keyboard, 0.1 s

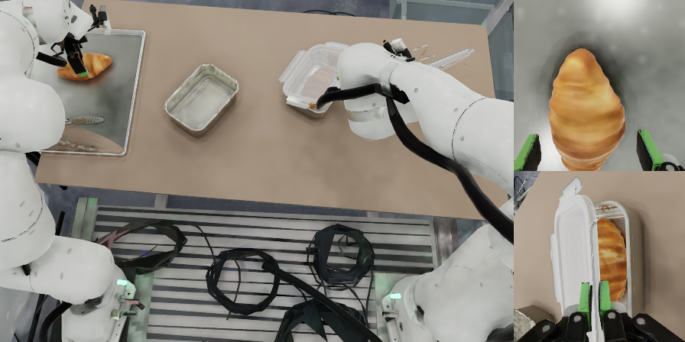R 230 990 646, -32 73 61, 66 63 -42, 5. L -463 1071 747, 0 100 0, 32 0 -95, 80. Camera 1114, 1 93 37, 100 -1 0

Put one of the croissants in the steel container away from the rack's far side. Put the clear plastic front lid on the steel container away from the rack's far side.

R> d1 f2 w1 x5 L> f1
